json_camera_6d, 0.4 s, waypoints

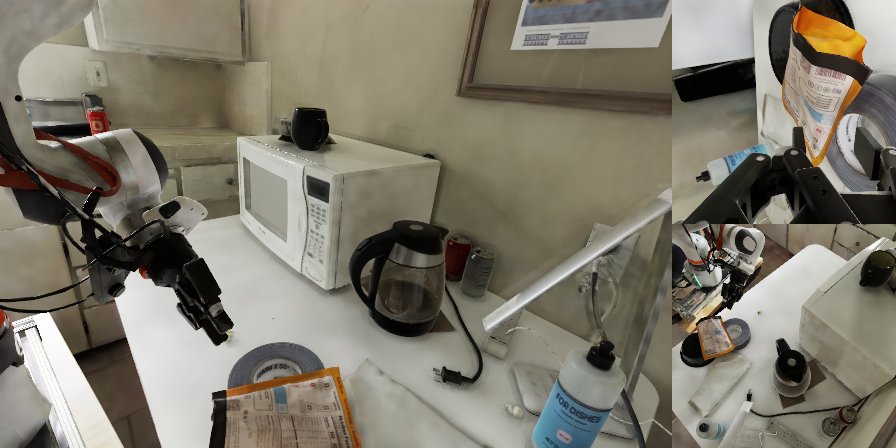R -167 155 479, 66 71 -25, -41 62 67, 42. Camera 483, 7 -92 -39
{"arm": {"position": [-0.167, 0.155, 0.479], "rotation": [-0.632, 0.340, -0.697, -0.407, 0.620, 0.671], "gripper": 0.042}}

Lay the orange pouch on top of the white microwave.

{"arm": {"position": [-0.188, 0.193, 0.485], "rotation": [-0.641, 0.290, -0.710, -0.372, 0.692, 0.619], "gripper": 0.042}}
